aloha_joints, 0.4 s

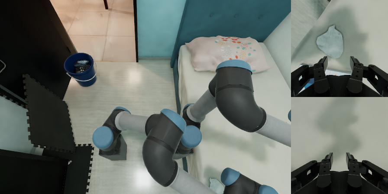R joints -287 -87 104 -107 -90 -47, -13 -766 698, 0 0 -100, -86 -50 0, 30. L joints -301 -46 69 -113 -90 -158, -271 -467 547, 0 0 -100, 61 -79 0, 50. Camera -180 34 1493, 47 -3 -88, -2 -100 2
[-5.247, -0.810, 1.213, -1.976, -1.573, -2.764, 0.58, -5.003, -1.512, 1.816, -1.871, -1.569, -0.817, 0.36]

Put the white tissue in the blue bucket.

[-5.240, -0.774, 1.322, -2.113, -1.572, -2.748, 0.58, -5.003, -1.512, 1.816, -1.871, -1.569, -0.817, 0.36]
